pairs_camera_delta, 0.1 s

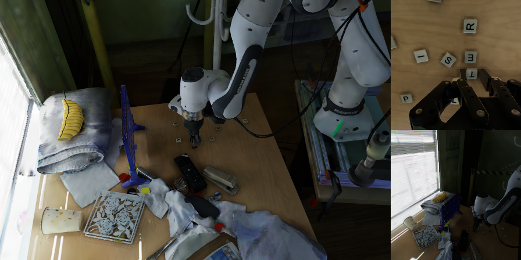R -7 48 1279, 0 64 76, 24 74 -63, 32. Camera 1020, 0 -65 -76

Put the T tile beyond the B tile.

position x=+0 y=-1 z=+0 rotation rx=+0.1 ry=+0.1 rz=+0.0 grip=+1
